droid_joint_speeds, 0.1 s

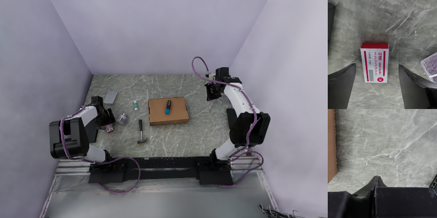R joints -1 95 81 -50 -6 -12, 371 -301 161, 45 11 -89, 22 -98 -1, 0. L joints 10 87 45 -34 -4 -15, 249 350 25, 23 10 -97, 43 -90 1, 66. Camera -124 5 855, 52 -3 -86, -2 -100 2

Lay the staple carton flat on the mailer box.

[0.00, 0.00, 0.00, 0.00, 0.00, 0.00, 1.00, 0.01, -0.01, 0.01, -0.01, 0.00, 0.01, 0.25]
